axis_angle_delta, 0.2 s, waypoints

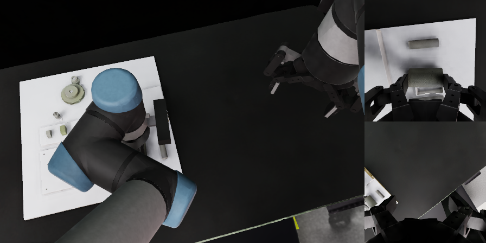R 334 -251 306, 1 1 -100, -67 -74 -2, 85. L 416 39 44, 0 0 -100, -99 12 0, 55. Camera 149 4 760, 40 -11 -91, -26 -96 0

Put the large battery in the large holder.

left position: 0.0 0.0 0.2; gripper: 1.5
